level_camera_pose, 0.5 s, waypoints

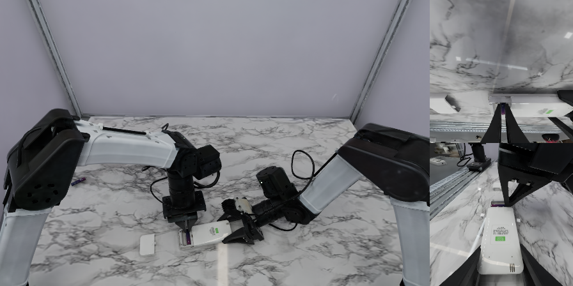R 31 626 374, -88 45 -17, -19 0 98, 54. L -68 610 374, 5 98 -18, 98 0 22, 5. Camera 638, 1 65 76, 100 -1 0
R508657343412545483481500598054 L483652343505598482598500522005

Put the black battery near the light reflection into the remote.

R508657344413546484482499598014 L483647344503598481598501521004
